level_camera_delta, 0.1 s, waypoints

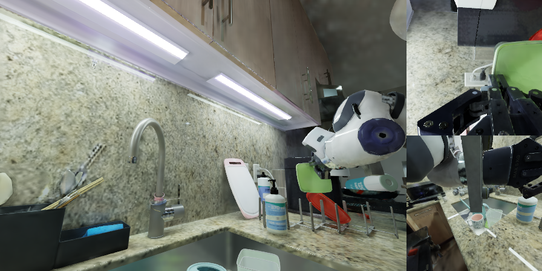R 417 -45 628, 25 9 96, 2 99 -10, 6. Camera 200, -1 -22 98, 100 -3 0

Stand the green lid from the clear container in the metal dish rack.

R515512510516492495494
